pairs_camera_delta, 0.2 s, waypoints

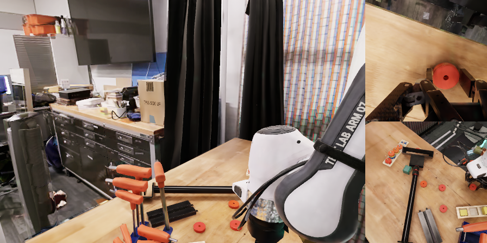R 178 345 488, 2 97 24, -40 23 -89, 35. Camera 475, -2 -97 -25

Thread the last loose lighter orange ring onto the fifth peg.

position x=+0 y=-22 z=-6 grip=-35
